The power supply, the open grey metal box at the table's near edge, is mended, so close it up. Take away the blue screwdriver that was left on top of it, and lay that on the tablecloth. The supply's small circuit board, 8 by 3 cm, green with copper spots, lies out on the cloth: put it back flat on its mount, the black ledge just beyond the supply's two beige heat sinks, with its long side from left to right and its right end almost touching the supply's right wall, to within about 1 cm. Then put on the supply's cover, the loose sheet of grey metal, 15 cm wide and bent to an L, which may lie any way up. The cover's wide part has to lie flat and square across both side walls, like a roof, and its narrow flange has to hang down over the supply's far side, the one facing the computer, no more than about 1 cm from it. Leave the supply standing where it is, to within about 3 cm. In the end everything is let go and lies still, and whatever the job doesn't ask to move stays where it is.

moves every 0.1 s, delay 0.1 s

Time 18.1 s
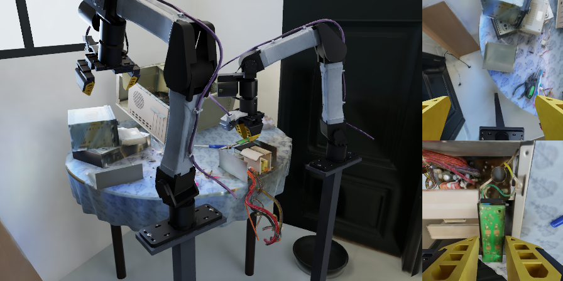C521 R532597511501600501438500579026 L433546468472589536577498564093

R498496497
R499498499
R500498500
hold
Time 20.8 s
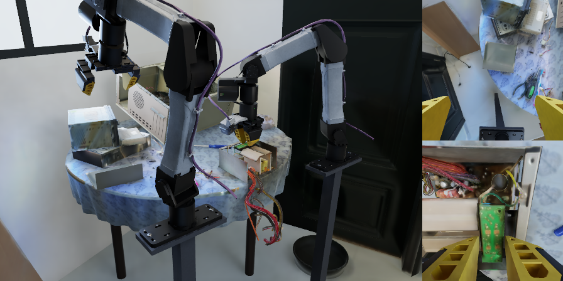C521 R531601511499600500438500579026 L433546468472589536577498564093

R500503501
R500503501
R500502501
hold
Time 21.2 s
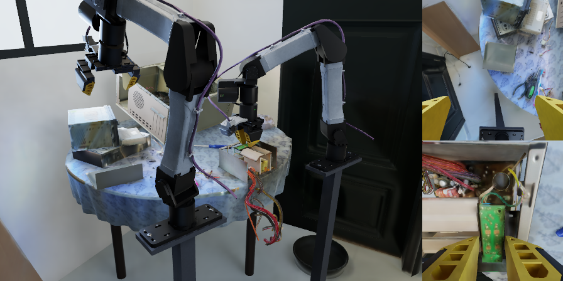C521 R532602511500600500438500578026 L433546468472589536577498564093

hold
R500500501500500500514 L500509502500493497460
R500500501500500500511 L500518504499487495460
R500486500500500500510 L498533506498475491461
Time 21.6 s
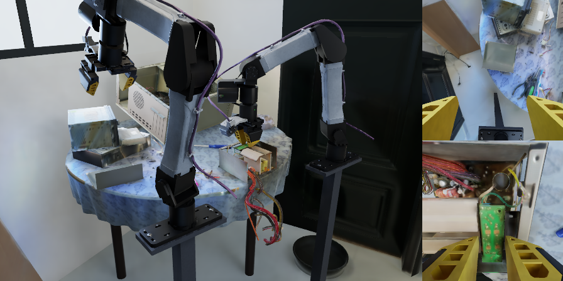C521 R531602511500600500438500578037 L433548468473590533574497568054

R500471500 L497541509498467489482
R487451505493504505500 L494545511499460489491
R475434511487507509500 L492547512499456489500
R465431517479512514500 L491548513499454489500
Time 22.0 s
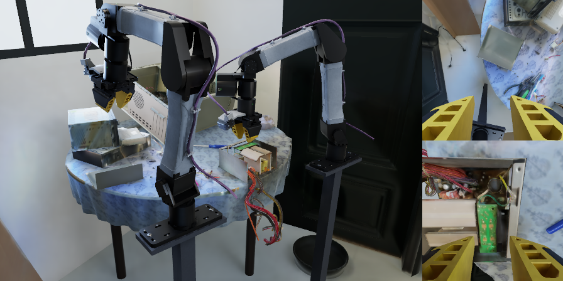C521 R525592513493600497440498580036 L435563470478595521549492587036

R462435515472513516500 L491547513499453489500
R461443511468513516500 L492547512499453489500
R457445507465512517500 L493548512498453489500
R453441505464512519500 L495549512498454488500
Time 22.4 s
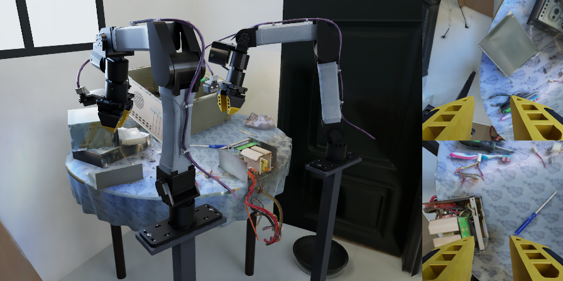C521 R510574523470593478454507589036 L434578474486599509507492599036

R450437504463513521500 L497550512498454488500
R454439502465512520500 L498546510498458489500
R457442501467511519500 L501542510498461489500
R464451499473509517500 L502532509499469491500
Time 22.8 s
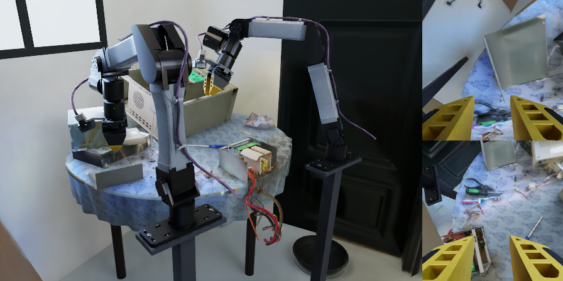C521 R496559528451577459465526590036 L432593477494600501466497594036

R469456498478507515500 L503525506499476492500
R479466496485503512500 L504516503500484494500
R485472496490501510500 L504510500500490496500
R491478497493500508500 L505507498499494497500
